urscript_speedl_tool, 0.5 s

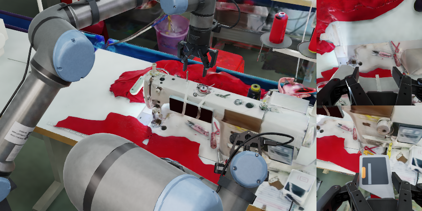R 229 885 708, 13 79 60, 98 0 -21, 68. L 127 824 1107, -7 98 -17, 87 -2 -49, 70. Camera 1032, 0 66 75, 100 0 0

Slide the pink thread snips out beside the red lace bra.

speedl(in_tool([-0.021, 0.071, 0.003, -0.16, 0.00, 0.20]), a=5) # right
rq_move(138) # right
speedl(in_tool([0.041, 0.038, 0.213, -0.20, -0.48, -0.66]), a=5) # left
rq_move(50) # left
